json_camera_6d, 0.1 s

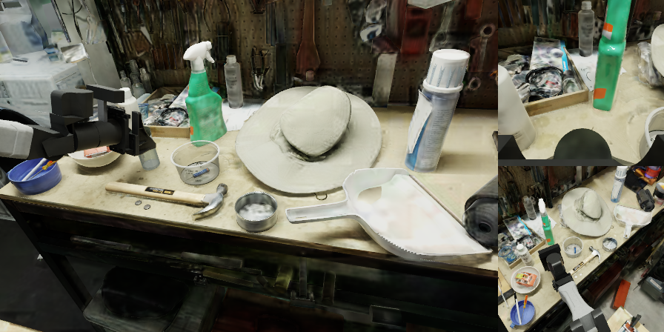R -265 -56 801, 50 -22 84, 86 26 -45, 46. Camera 468, -8 -81 -58
{"arm": {"position": [-0.265, -0.056, 0.801], "rotation": [0.114, -0.940, -0.320, 0.857, 0.256, -0.447], "gripper": 0.046}}

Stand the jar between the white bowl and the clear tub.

{"arm": {"position": [-0.272, -0.055, 0.803], "rotation": [0.106, -0.941, -0.320, 0.861, 0.248, -0.443], "gripper": 0.002}}
